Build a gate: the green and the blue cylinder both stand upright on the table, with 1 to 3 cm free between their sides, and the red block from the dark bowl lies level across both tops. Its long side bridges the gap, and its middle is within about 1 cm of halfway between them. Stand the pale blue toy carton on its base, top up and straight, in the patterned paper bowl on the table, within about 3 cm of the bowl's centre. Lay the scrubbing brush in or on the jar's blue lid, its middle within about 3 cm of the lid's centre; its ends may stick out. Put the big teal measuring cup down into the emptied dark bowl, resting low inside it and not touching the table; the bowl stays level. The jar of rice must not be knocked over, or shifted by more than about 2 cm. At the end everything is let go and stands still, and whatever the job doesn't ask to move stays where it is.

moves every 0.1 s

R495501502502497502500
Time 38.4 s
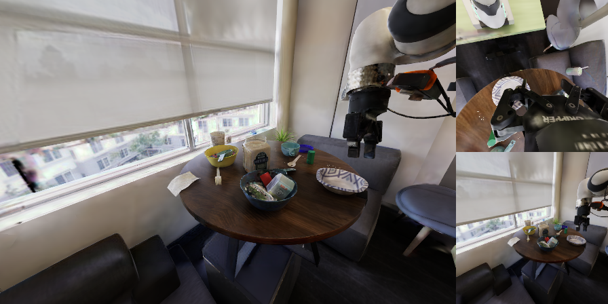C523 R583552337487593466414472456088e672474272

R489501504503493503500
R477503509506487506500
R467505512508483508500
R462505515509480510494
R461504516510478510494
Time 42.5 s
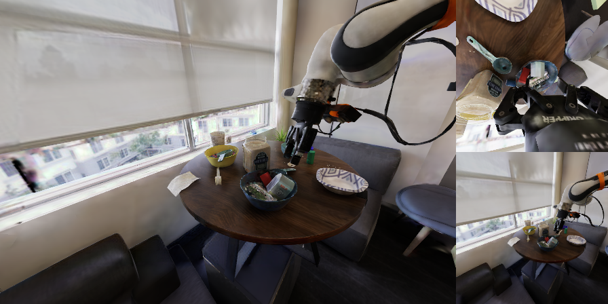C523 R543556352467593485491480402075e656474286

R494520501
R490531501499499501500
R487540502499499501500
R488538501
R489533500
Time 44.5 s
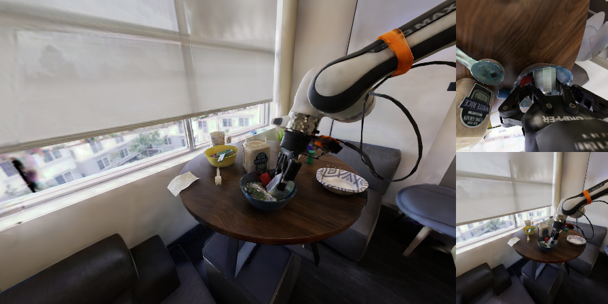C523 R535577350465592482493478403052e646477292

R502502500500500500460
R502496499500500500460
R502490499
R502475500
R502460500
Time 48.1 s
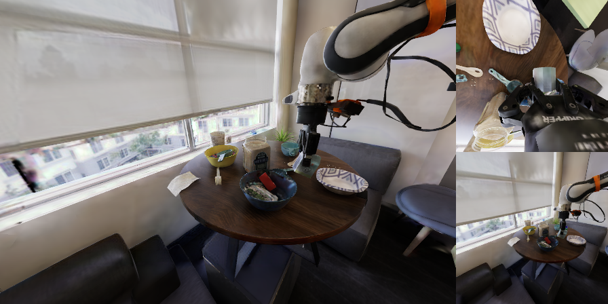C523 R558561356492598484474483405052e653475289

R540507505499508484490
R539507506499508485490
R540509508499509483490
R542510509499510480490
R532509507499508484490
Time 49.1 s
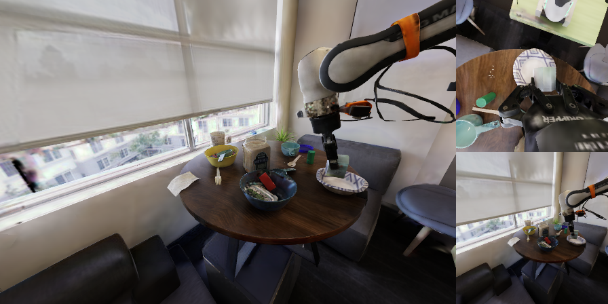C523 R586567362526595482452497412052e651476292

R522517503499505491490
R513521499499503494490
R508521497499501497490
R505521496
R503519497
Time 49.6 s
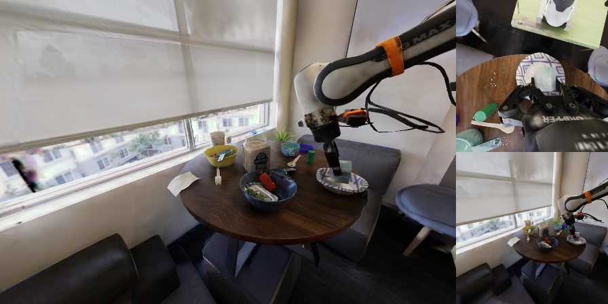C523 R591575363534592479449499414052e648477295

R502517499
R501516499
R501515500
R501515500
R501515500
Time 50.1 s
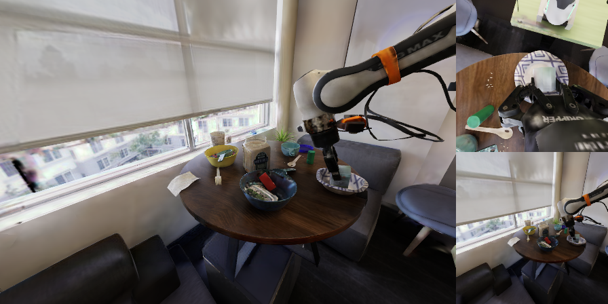C523 R591579363534592479449499414052e647477296

R501513500
R501510500
R501507500
R501505500
R501505500
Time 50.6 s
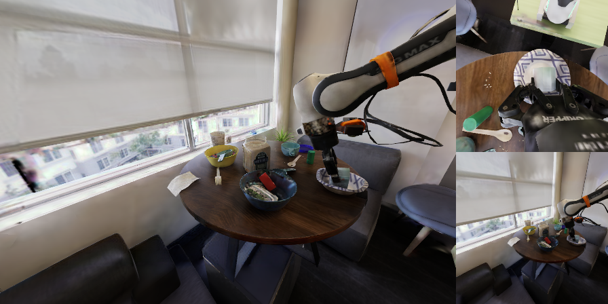C523 R591581363534592479449499414052e647478296

R502504499
R502503499
R502503499
R502503499
R501503499
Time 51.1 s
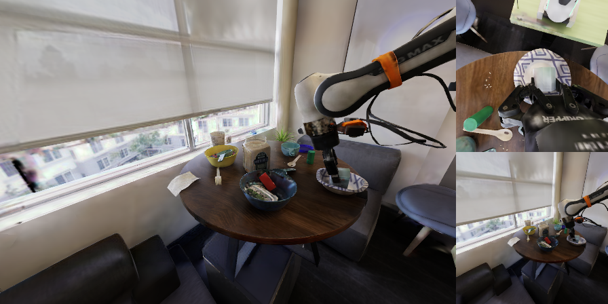C523 R591581363533592480449500414052e648477295

R501503499
R501502499
R501502499
R501502499
R501502499
R501502499
R501502499
R501502499
R501501499500500499524
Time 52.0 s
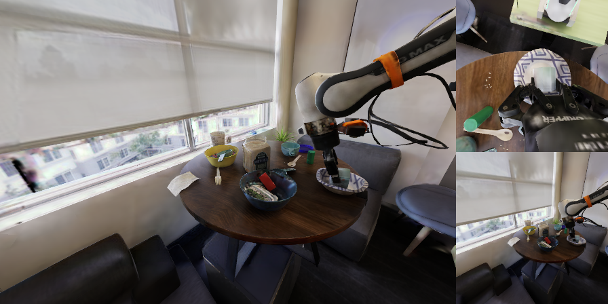C523 R591581363532593480449500414052e648477295

R500500500500500499524
R500500500500500499524
R499498500500500500516
R495488501500500500507
R492479503
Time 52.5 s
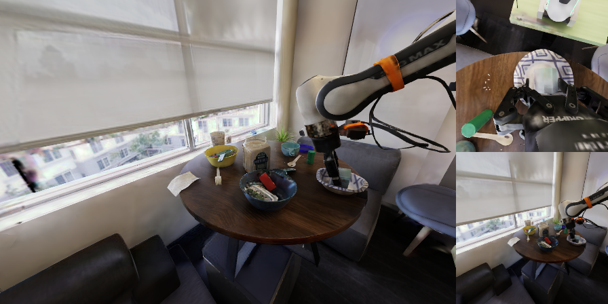C523 R592583363533592480448500415076e648477295

R489466504
R487454506
R477449507501504500500
R467449508503508500500
R457460507506512500495
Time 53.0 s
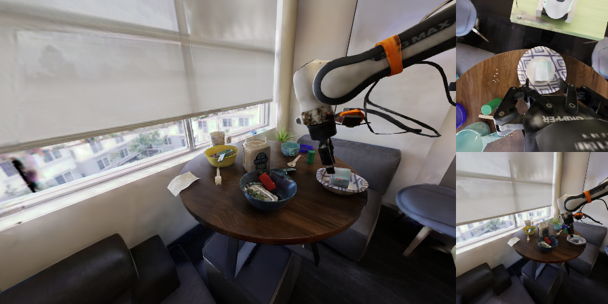C523 R586572367530594484444504417075e647477295

R450473506506515501495
R450484504505514500500
R448489505505515500500
R444489506507517501500
R452489506505514501500
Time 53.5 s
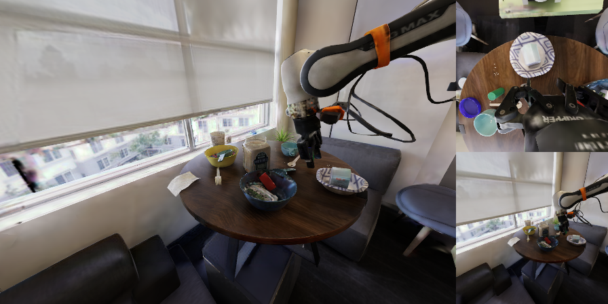C523 R574568369527596489430511429070e643479297

R450486507507516502494
R448485508509518503494
R444483509511520503492
R441482509512520503500
R451484508509515502500
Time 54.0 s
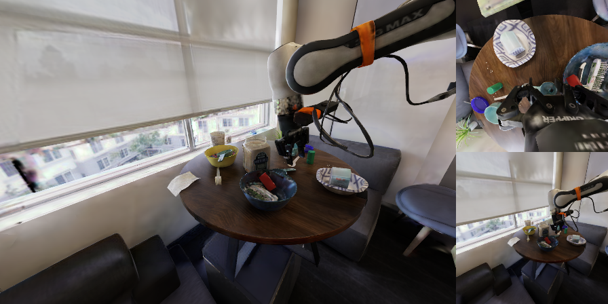C523 R556565372520598497414516451061e636482300

R451485509509516501500
R450486511510518501500
R458487509509514501500
R456489509510515501494
R454490509511517501494
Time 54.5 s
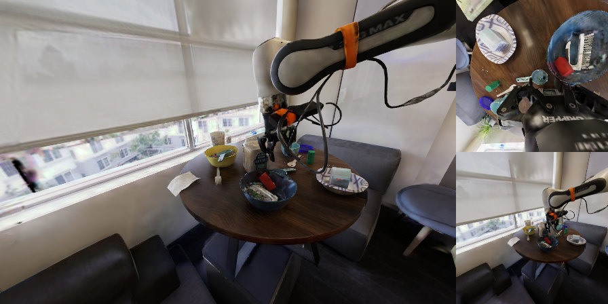C523 R544563374518598504406518470060e630485302

R448494510511518501495
R444498510511517501500
R444501511510515500500
R458500509507510499500
R464503507506508499500
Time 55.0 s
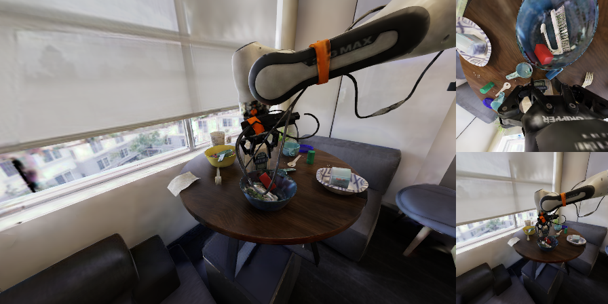C523 R527565378516598514402517494055e619493305

R471504505505508499500
R474503503505508499500
R475502502505507498500
R477501501504505498500
R482498499503503498500
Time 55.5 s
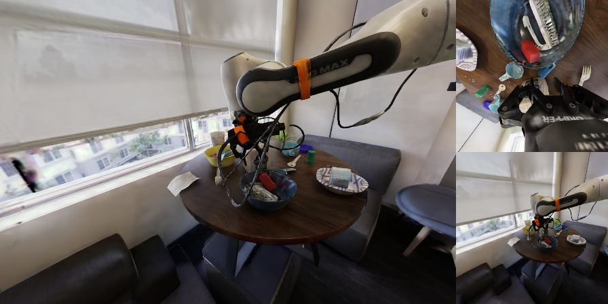C523 R520569380517597518401516504055e613499307

R485496498502503498500
R488495498502503498500
R488495497502503498500
R488496496502503497500
R487497496503503497500
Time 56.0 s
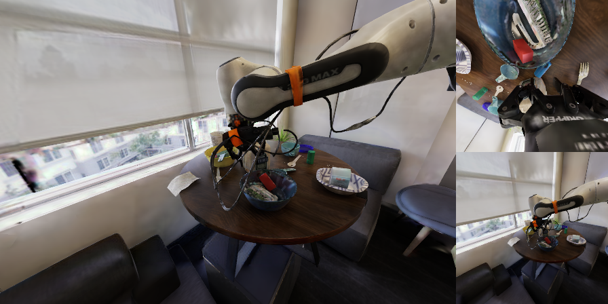C523 R517571381517597519402515509055e610502308

R489496495502502497500
R492494495502501497500
R494492494501500497500
R496491494501500497500
R496490494500499497500
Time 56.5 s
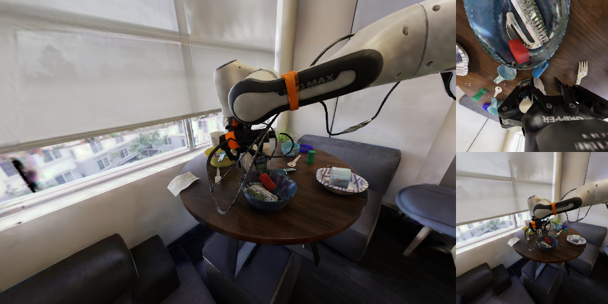C523 R516572382517596520402515511055e608504308

R496491494500499497500
R496491494
R495492496
R496492499
R498493501
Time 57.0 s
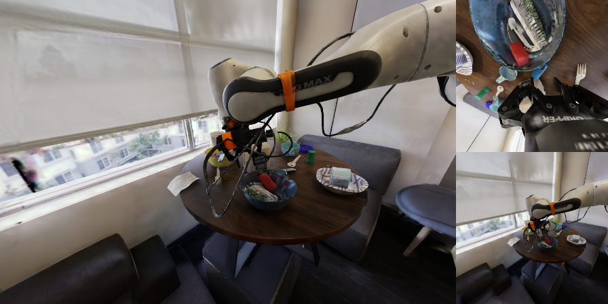C523 R514571379520596521402518511055e606506307

R500496502
R501498501
hold
R500502499
R500502499
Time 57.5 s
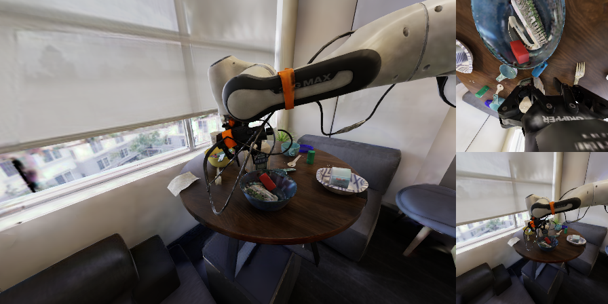C523 R514570380520596521402518510055e606507307

hold
hold
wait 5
R503508501500502501500
R507516504500504502500
R509522506501505503500
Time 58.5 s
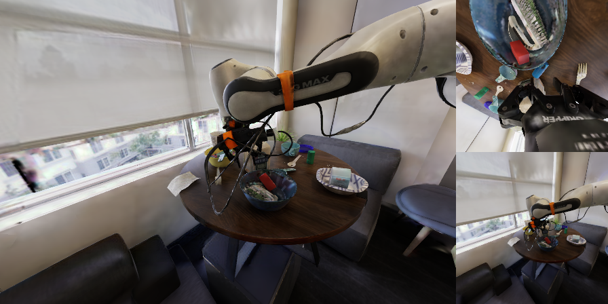C523 R515572381520596520402518511055e606507308

R509524507501506504500
R509519504501505504500
R509513500501505503500
R508509498501504503500
R508507497501503502500
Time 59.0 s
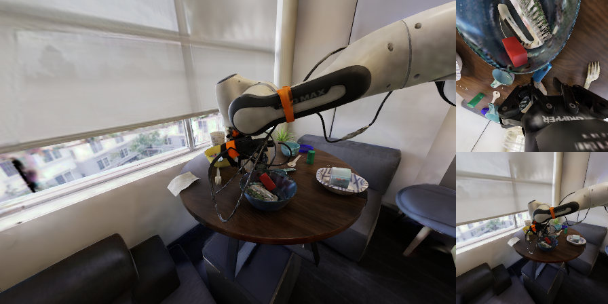C523 R517581383519596519402516514055e607506309

R507507497501502502500
R507508498502502502500
R507508499502502502500
R507508499502503502500
R507506499502503502500
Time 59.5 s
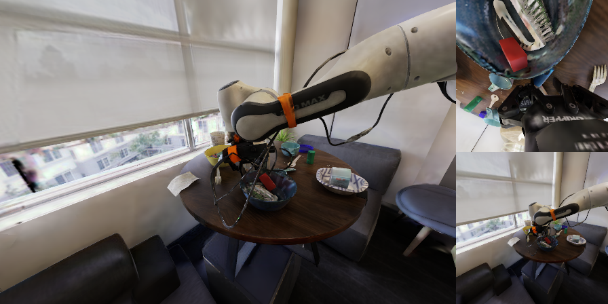C523 R518585383518597519402516514055e608505309

R506505499502502502500
R506504499502502502500
R506504499502502501500
R506502500502502501500
R505500500502502501500
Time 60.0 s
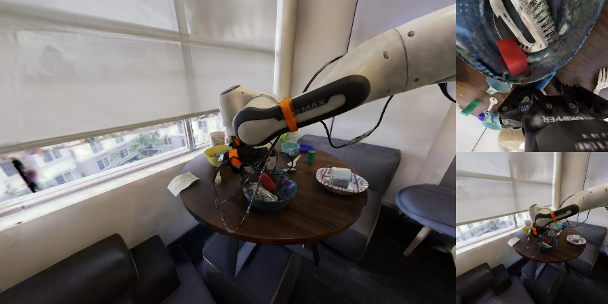C523 R518588383518597518402516514055e608505309

R504498500502502502500
R504497500502502502500
R504497500502502502500
R504497500502502501500
R505497499
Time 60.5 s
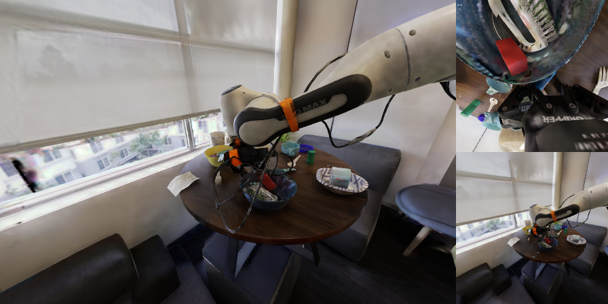C523 R518588383517597519402514515055e608504308

R504498499
R503499500
R501499500
hold
hold
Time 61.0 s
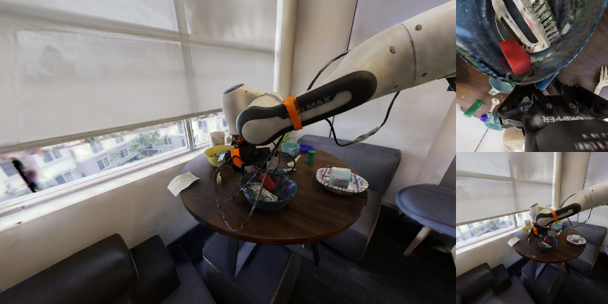C523 R520587383517597519402514516055e610503308

hold
hold
hold
hold
hold
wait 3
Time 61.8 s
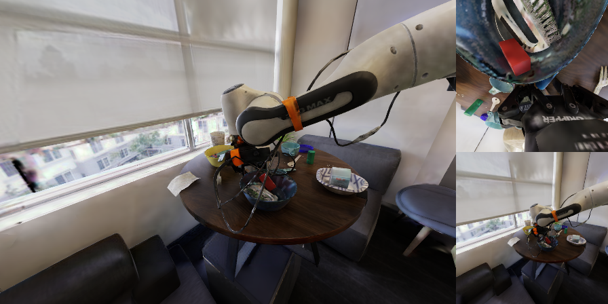C523 R520587383517596520402514516055e609503307

R499501501500500500460
R499501501500500500460
R499501501500500500460
R498502501500500500460
R498502501500500500470
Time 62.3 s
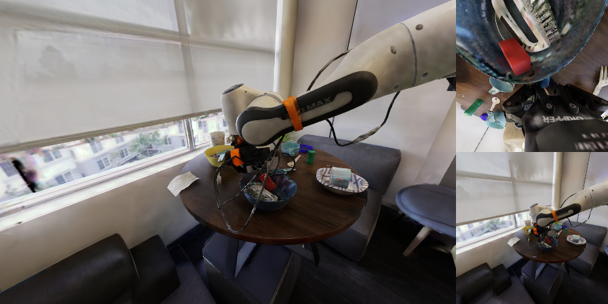C523 R520587383517596520402514516029e609503308

R498502501500500500472
R498502501500500500472
R498502501500500500472
R496499501500502501490
R495496501500504501490
R493492500500506502490
R493488500500507502490
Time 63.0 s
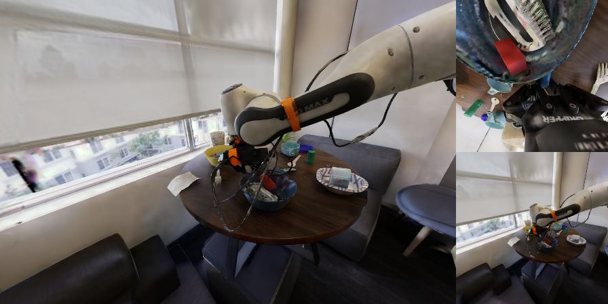C523 R518586384516596521403512520029e609504308

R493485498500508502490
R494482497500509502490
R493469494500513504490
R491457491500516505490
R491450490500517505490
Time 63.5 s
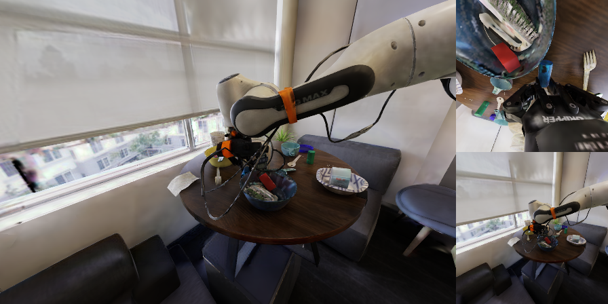C523 R515578384515596522406507533029e608505308

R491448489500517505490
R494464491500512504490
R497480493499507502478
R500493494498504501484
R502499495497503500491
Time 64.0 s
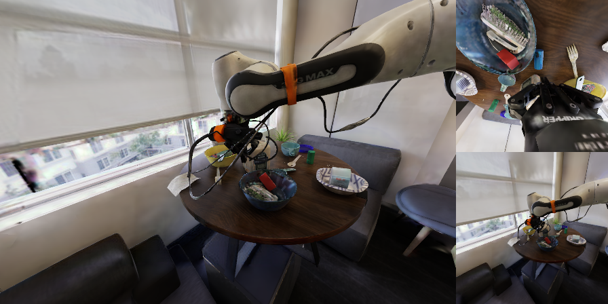C523 R512568383513597523410502543003e607505307

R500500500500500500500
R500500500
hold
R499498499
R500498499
